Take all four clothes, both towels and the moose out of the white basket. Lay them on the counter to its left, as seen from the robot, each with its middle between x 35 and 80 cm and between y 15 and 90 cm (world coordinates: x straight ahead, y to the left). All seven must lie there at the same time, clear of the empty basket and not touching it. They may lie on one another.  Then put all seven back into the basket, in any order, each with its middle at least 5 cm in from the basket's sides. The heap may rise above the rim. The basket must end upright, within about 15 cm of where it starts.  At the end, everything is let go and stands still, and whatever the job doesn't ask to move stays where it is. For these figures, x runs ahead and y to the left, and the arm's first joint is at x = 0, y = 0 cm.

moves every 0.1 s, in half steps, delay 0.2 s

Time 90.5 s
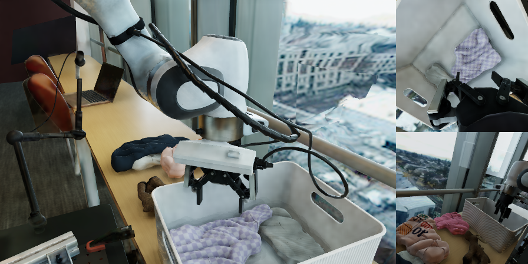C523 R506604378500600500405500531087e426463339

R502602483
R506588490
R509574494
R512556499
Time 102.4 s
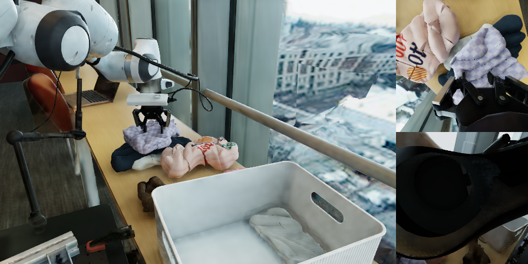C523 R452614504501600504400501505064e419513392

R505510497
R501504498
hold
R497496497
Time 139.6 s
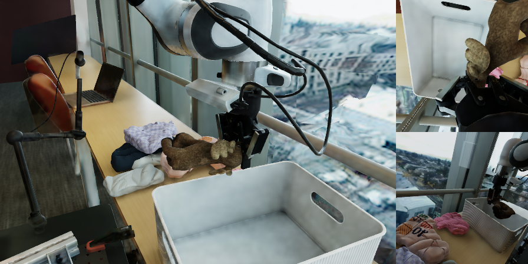C523 R518581391500600499445501584041e425463340

R556502427
R558508426
R557512429
R549536439502500500490
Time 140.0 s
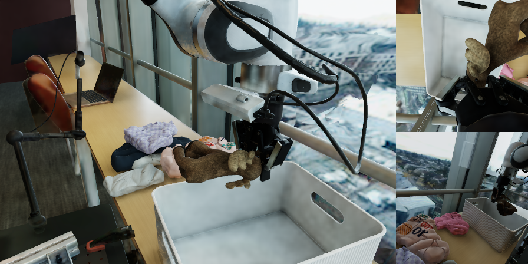C523 R526581379500600499447501585041e427463337

R542560451
R534574463
R526590479
R520596491
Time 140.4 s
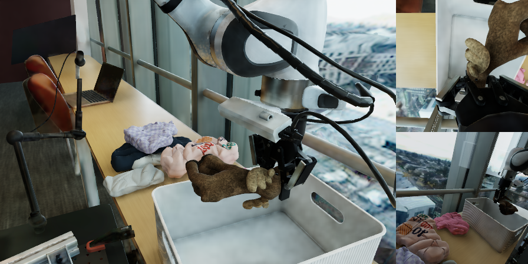C523 R533586369499600500448500585041e432466336

R515600501
R511600503
R509600504
R509598504
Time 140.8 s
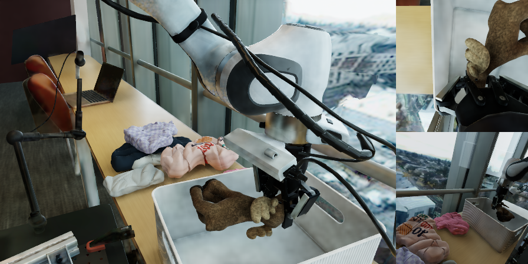C523 R534600366499600499448500585041e439471337

R509594504
R510586506
R510568506
R510556506
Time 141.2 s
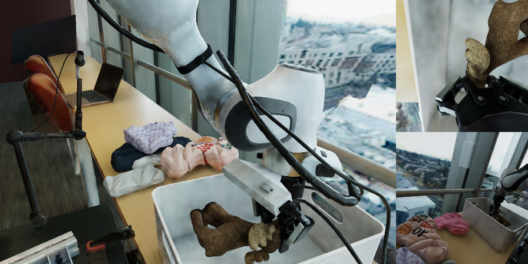C523 R534614366499600499448500585041e445478340

R510544506
R510534506
R508528506
R508524506
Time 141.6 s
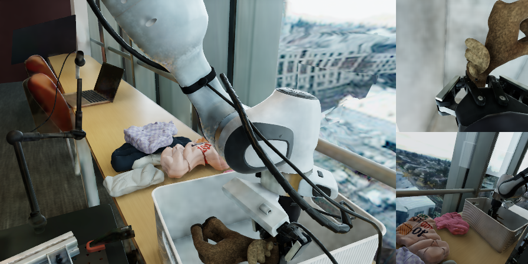C523 R535623366499600499448500585041e449483341

R507522504
R507522504
R507522504
R505522505
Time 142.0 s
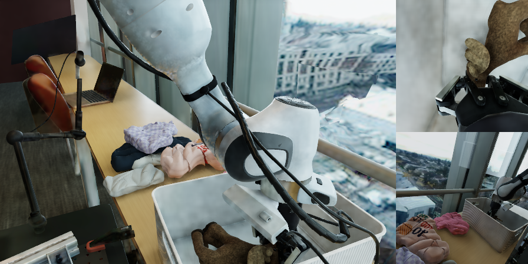C523 R535627366499600499448500585041e450485342

R505518505
R505510505503498497529
R505504503503498497529
R505500503503498497529
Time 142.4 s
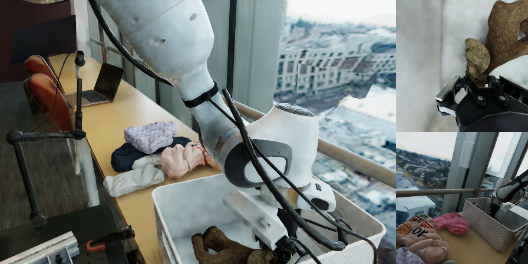C523 R535630366499600499448500585041e451487342

R505500503503498497521
R503502503501498498511
hold
hold
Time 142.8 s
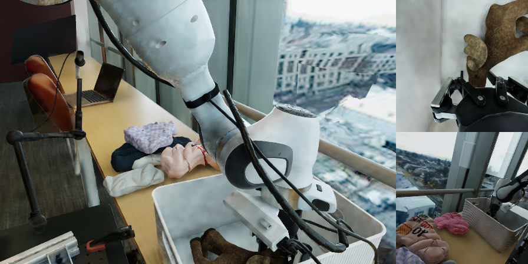C523 R535630367499600500448500585069e452487342

hold
hold
hold
hold
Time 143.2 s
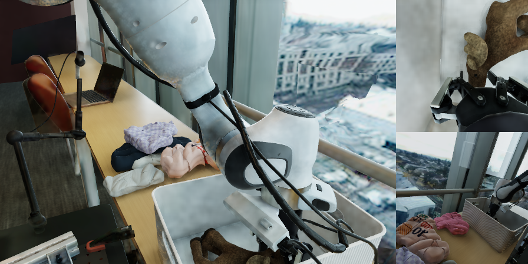C523 R536630367500600500447500585070e452487342

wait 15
R498448500500500500490
R498398500500500500490
R496352499500500500492
R489324497
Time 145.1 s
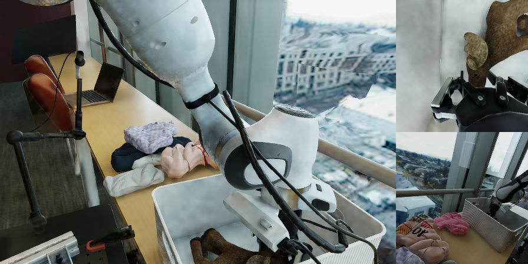C523 R536629367501600500447500585063e451486342

R478314495
R470318497
R451336512497500505500
R436352524495500505500
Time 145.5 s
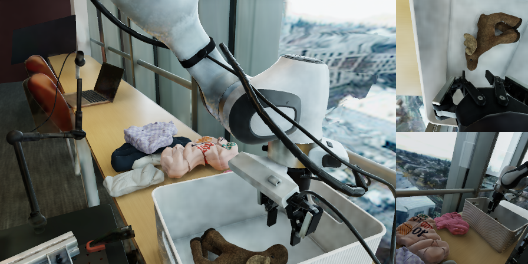C523 R538606369502600502447499585060e442475339

R423390537495510503500
R418420543493518504500
R433454529493518504500
R440474523493530504500
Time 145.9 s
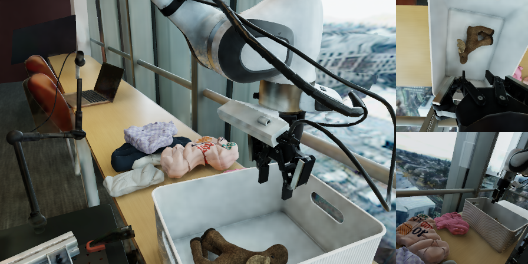C523 R532584375501600503448498585060e431465336

R445484520492542502500
R439490527492552502500
R429490540492556502500
R445490528492542500500
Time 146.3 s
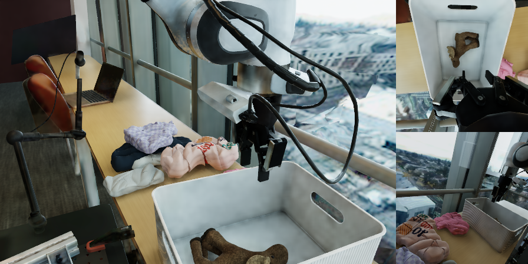C523 R523580381500600503461497592060e424462336

R446490530492536500500
R444492532493536498500
R438492540493538498500
R431494548493540498500
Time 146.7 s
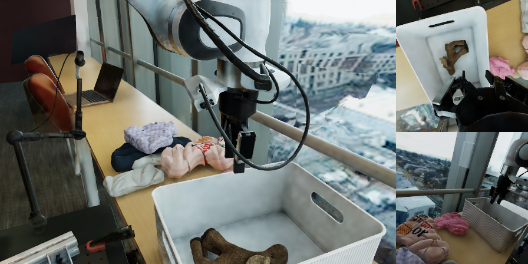C523 R513580389499600503482497598060e420460337

R428494552495540497500
R431494554495540495500
R433494553495540495500
R433494553495540495500
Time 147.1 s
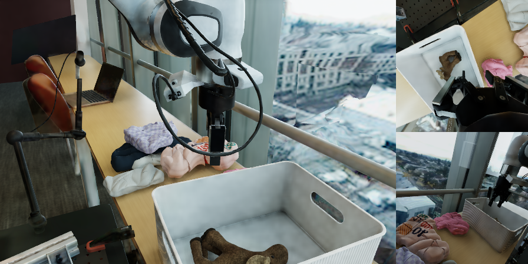C523 R502580398498600502501498600060e416458338

R435494553495540495500
R437494553495540495500
R437494553495540495500
R437494554497540495500
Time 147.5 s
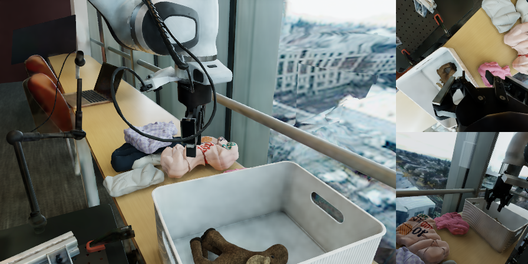C523 R491580407498600501520499598060e412457339

R437494554497540495500
R435496555497542495500
R437496554497540495500
R438496556497540495500
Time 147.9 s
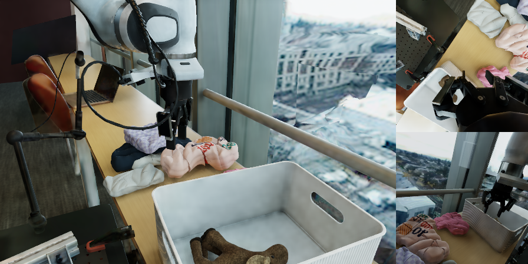C523 R480581417498600501538499592060e409457340

R438494558495540495500
R440494558495540497500
R440496560497542497500
R441496562497542497500
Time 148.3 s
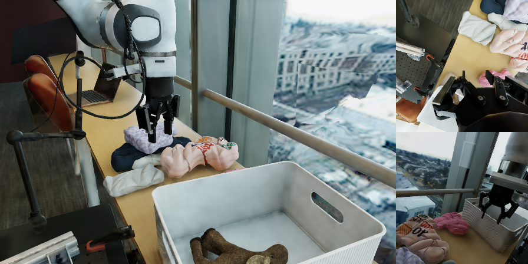C523 R469581426498600501555500583060e407457342

R443496563497540497500
R466498547497530495500
R472498546497526495500
R482500544497526495500
